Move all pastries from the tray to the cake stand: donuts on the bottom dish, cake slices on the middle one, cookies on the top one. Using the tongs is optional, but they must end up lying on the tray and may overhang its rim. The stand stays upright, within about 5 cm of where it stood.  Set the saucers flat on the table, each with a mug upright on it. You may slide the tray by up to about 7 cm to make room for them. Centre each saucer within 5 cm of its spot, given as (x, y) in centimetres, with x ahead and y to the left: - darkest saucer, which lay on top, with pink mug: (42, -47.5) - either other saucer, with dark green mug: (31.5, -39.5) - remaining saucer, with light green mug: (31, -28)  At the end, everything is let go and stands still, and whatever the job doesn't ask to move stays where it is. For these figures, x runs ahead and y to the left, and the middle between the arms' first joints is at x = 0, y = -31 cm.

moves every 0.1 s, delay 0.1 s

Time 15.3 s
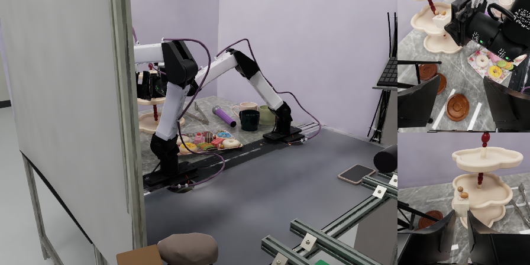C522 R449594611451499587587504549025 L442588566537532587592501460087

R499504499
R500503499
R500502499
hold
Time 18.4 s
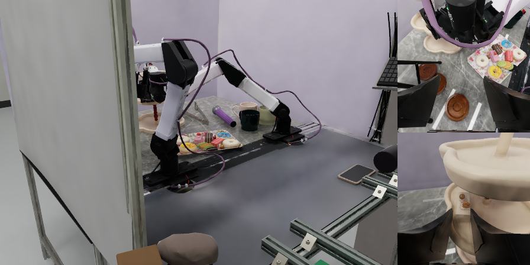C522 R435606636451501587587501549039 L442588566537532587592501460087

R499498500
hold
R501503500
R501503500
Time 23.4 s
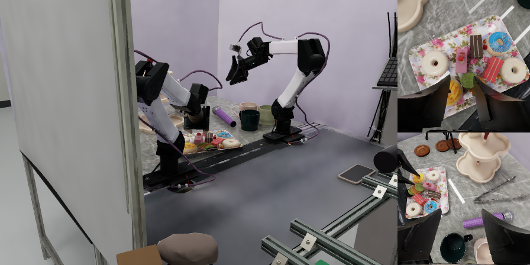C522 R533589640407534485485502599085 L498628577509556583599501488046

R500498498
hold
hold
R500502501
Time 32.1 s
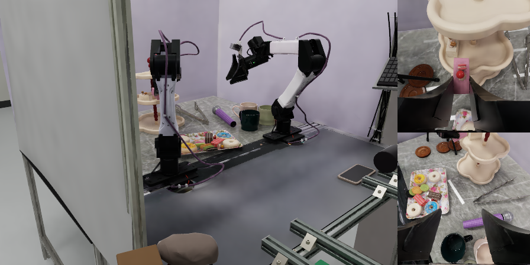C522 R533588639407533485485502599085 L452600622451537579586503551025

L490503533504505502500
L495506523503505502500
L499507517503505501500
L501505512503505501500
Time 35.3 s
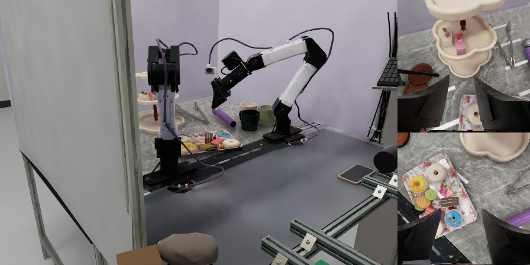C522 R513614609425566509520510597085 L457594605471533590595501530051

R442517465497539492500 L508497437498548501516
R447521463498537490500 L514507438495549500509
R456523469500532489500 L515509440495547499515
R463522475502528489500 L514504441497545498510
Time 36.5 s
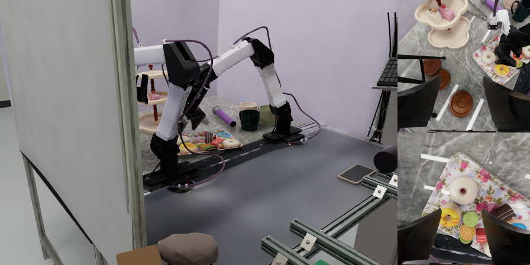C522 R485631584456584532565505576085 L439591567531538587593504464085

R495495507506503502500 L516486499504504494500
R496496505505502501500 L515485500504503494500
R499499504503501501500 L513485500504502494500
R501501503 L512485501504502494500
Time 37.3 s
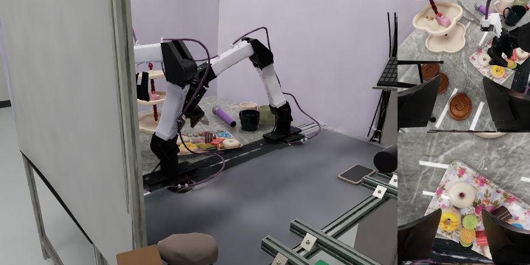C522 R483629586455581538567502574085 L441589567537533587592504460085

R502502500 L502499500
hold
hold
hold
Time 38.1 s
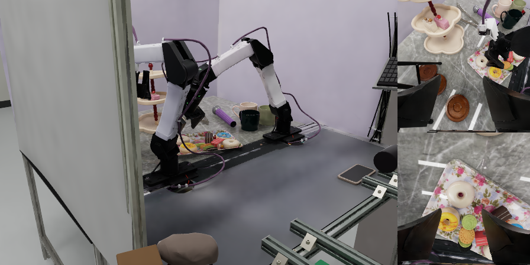C522 R484630586456581538567502574085 L443587567537532587592501460085

R499498499 L499502500
R499498499 L499502500
R495509502500500499500 L500502500
R490521504500499498500 L500502500
R487529505 L500502499
R487537506500499496500 L500502499
R490537507500499496500 L500502499
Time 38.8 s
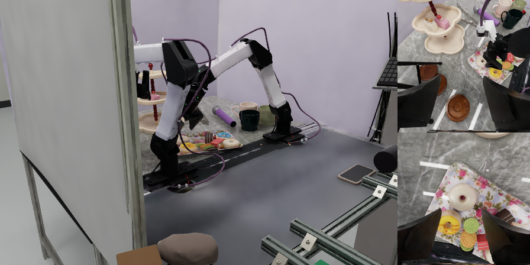C522 R482631586454581538567503574085 L442587567537532587592502460085

R492533505500499497500 L500502499
R493527504 L501502499
R495526503
R498523503500498497500
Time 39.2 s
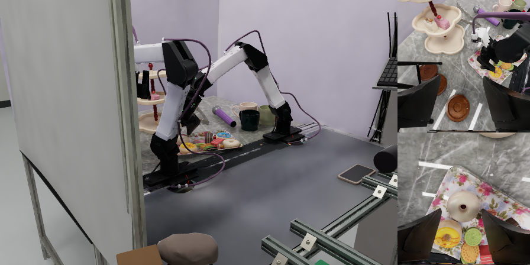C522 R479639588455581538568503574085 L442587567537532587592502460085

R500520502500498496500
R502516502500498496500
R502514501500498496500
R503514501500499496494
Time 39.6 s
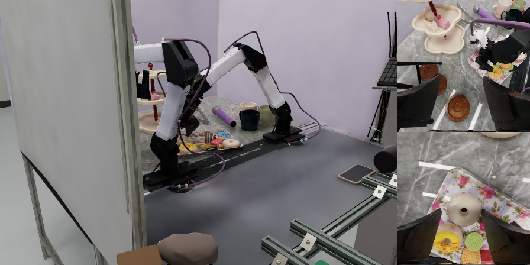C522 R478641589455581538567503574085 L442588567537532587592502460085

R503514502500499496494
R503513502500499496488
R502509501500499497488
R501504500500499499488
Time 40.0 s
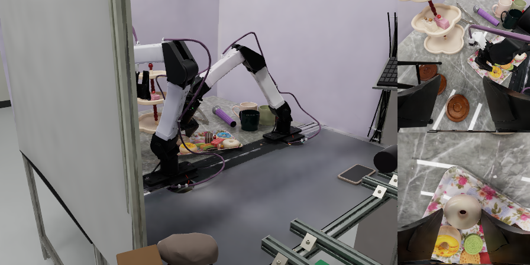C522 R479644589457582538567501574075 L442588567537532587592501460085

R500500499500500500488
R501499499500500500488
R501499499500500500488
R501499499500500500494
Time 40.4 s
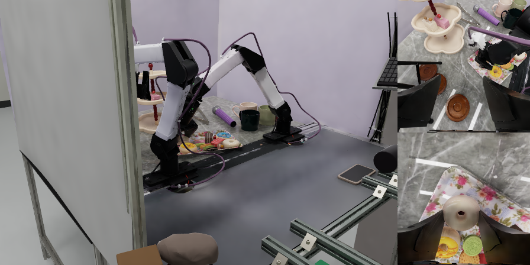C522 R479645589457582537566501575066 L442588567537532587592502460085

R501499499500500500494
R502490499500500500494
R502480500501500499504
R502468500
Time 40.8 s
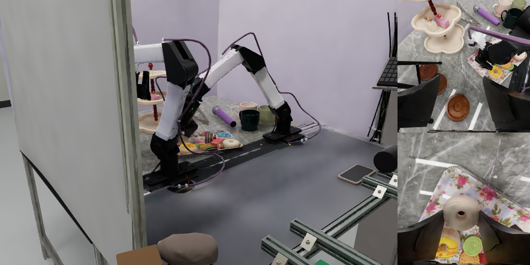C522 R479645589457582537566501575066 L442588567537532587592502460085

R500455500500500500500
R498452500
R497452500499500504500
R498460500499500504500
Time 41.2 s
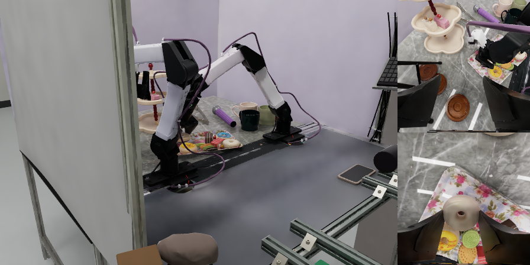C522 R479640589460583538566498575066 L442588567537532587592502460085

R498467499499500504500
R496472499499500504500
R496474498499500504500
R495474498499500505500
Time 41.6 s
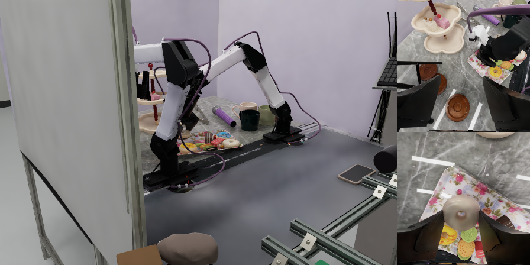C522 R480637590461584538566497575066 L442588567537532587592502460085

R494474498499500505500
R494476499499500505500
R495481500499500504500
R498491500
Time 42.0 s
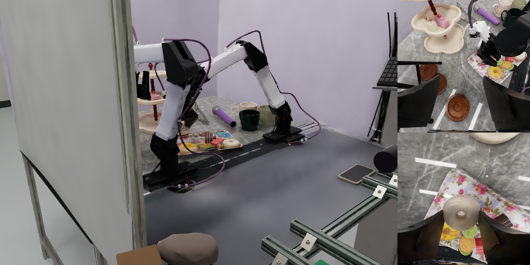C522 R479632589458583537566500575066 L442588567537532587592502460085

hold
R502506500
R502506501
R501506501
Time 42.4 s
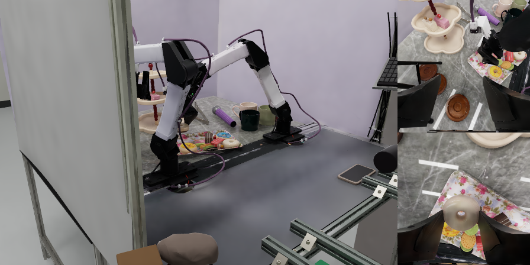C522 R478629589456582537566502575066 L442588567537532587592502460085

R501506501
R501505500
R501505500
R501505500
R501505500
R501505500
R491500508507503508500
R481495516514505516500
R472489525522508526500
R465479531528510535500
R463470531530510539500
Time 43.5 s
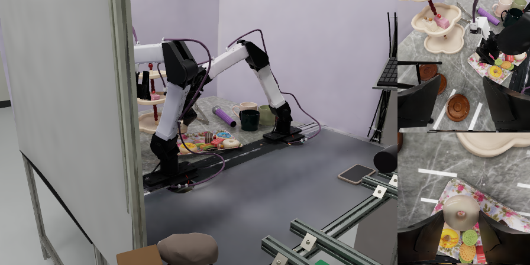C522 R476632593451573547568499573066 L442588567537532587592502460085

R463462531531510542500
R465456530529509541500
R470456528527509539500
R477460525524509534500
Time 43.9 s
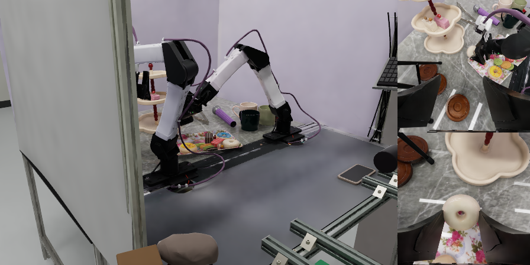C522 R469631602436542564570499571066 L442588567537532587592502460085

R483468524522509530500
R490479524520509525500
R494484524518509522500
R490491529515508518500
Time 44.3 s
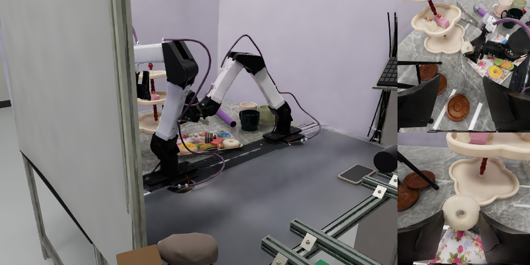C522 R463627606431512572572500569066 L442588567537532587592502460085

R486498535513508514500
R481497540508506511500
R474491539505504511500
R470486535502501510500
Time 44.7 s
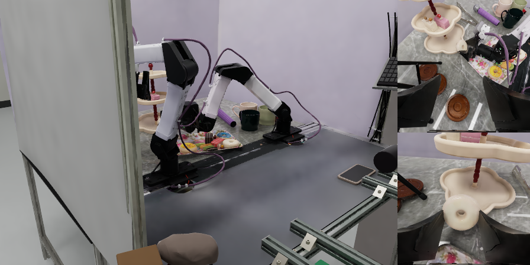C522 R460632615435499576576495565066 L442588567537532587592502460085

R466487531501498510500
R466495529500497507500
R467503528500496504500
R472507523500496502500
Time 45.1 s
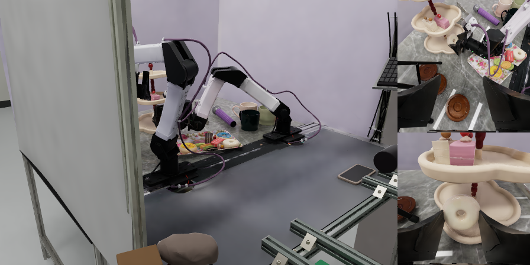C522 R452630628440493579580500561066 L442588567537532587592502460085

R475510517500496502500
R481513510500495501500
R484514505500495502500
R487513503499496502500
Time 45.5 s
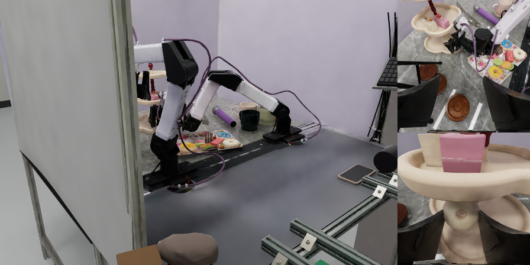C522 R446633635439492579579499561066 L442588567537532587592502460085

R488509504499497503500
R489503503499497504500
R491499502499497504500
R493498501499497504500
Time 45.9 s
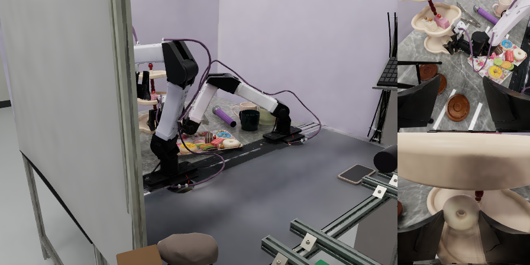C522 R445637636438493578579498562066 L442588567537532587592502460085

R493498500499497504500
R494498499499498504517
R494498500499498504517
R495498500499498504514
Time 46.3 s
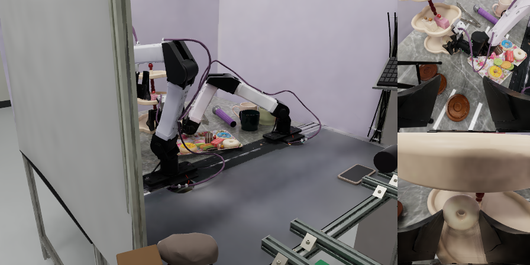C522 R444637636438493578578498562068 L442588567537532587592502460085

R496498500499499503500
R498498500
R499497500
R500498499
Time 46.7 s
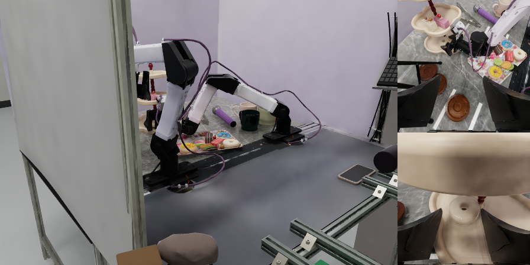C522 R443637636437492577577500563082 L442588567537532587592502460085

hold
hold
hold
hold
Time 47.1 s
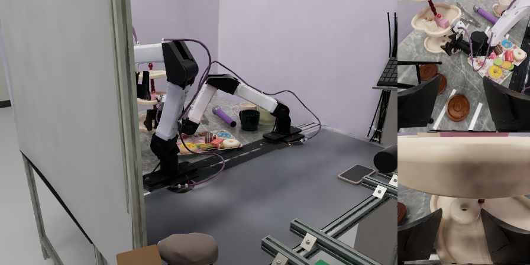C522 R443637636437492577577501563082 L442588567537532587592502460085

hold
R504493496
R507486492
R514481484
R522475476
R528468465
R531460458500501504500
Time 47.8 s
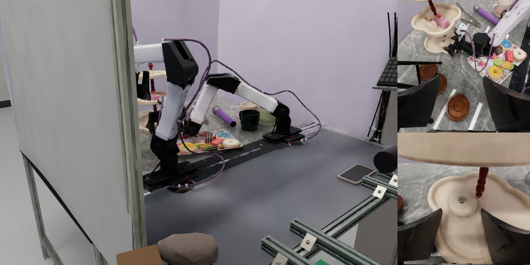C522 R446639634436494577577498564082 L442588567537532587592502460085

R535461455500500503500
R540468456500499500500
R538477457500487490500
R534483457500476482500
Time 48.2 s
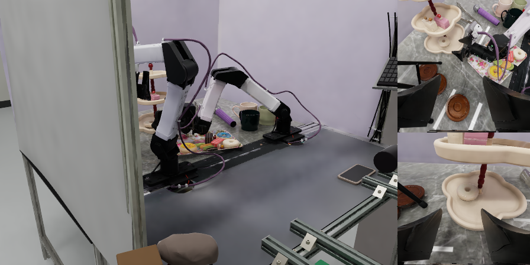C522 R454633620433494574574499567082 L442588567537532587592502460085

R530485459498468478500
R526486456496463477500
R527495455496462475500
R532505451496460472500
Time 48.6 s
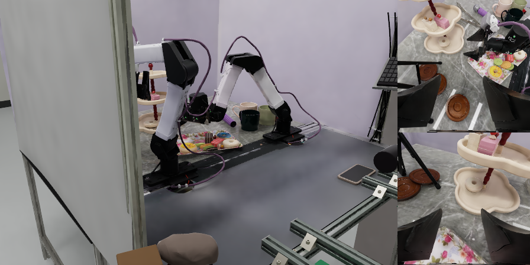C522 R465626608416508553552489585082 L442588567537532587592502460085

R535512450497460470500
R539515450497459469500
R541516451497459470500
R545518452497459470500
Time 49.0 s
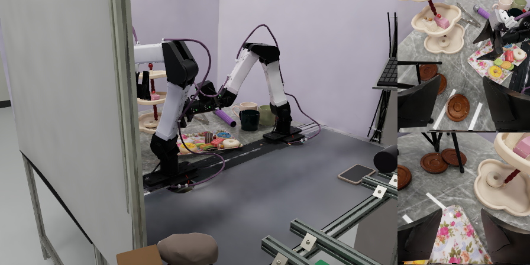C522 R472624595406529519516486598082 L442588567537532587592502460085

R547522456499459470500
R549523457500459470500
R547520461500460472505
R542512463500462475505
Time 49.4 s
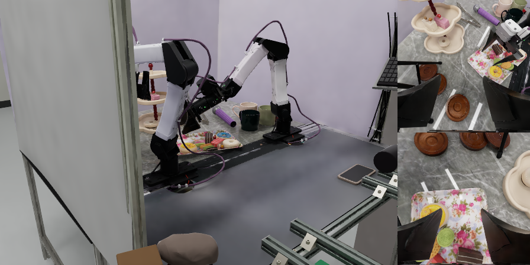C522 R481627583414549488481490598082 L442588567537532587592502460085

R532501468499467481500
R526496472500471485500
R522496479500477489500
R519499484501481491500
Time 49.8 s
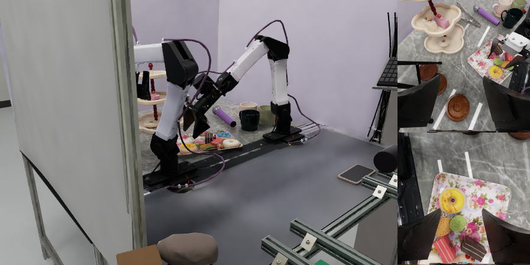C522 R489630574433565464451498587087 L442588567537532587592502460085

R517503490501487493500
R513504494501491495500
R510504497501494496500
R508503498501495497500
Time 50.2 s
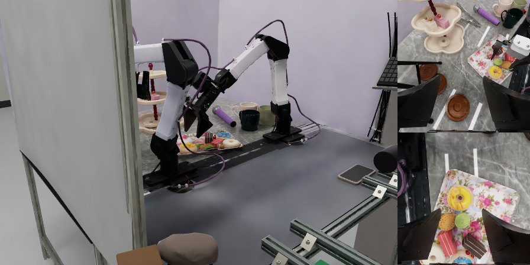C522 R492629571442568455441502581087 L442588567537532587592502460085

R506502499501496498500
R505501499501497498500
R504501499
R503500499
